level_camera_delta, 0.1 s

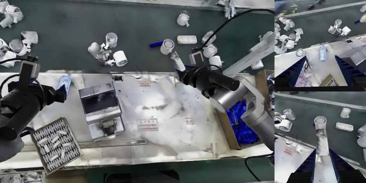R 313 760 352, -31 69 65, 90 0 43, 45. L -210 671 224, 11 72 69, 99 0 -16, 103. Camera 824, 14 95 29, 99 -15 0

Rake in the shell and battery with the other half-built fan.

R491499526500504500455 L500500500500500500501
